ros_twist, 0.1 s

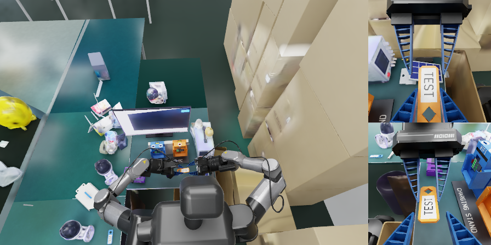R 350 -17 226, 3 86 -51, 100 -1 4, 46. L 348 30 221, 1 -87 -50, -100 0 -3, 30. Camera -94 36 1450, 55 -3 -83, -5 -100 0

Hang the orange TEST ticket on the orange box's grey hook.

right_twist: {linear: {x: 0.002, y: 0.010, z: -0.008}, angular: {x: 0.00, y: 0.00, z: 0.00}}
right_gripper: {position: 0.046}
left_twist: {linear: {x: 0.000, y: 0.000, z: 0.000}, angular: {x: 0.00, y: 0.00, z: 0.00}}
left_gripper: {position: 0.026}
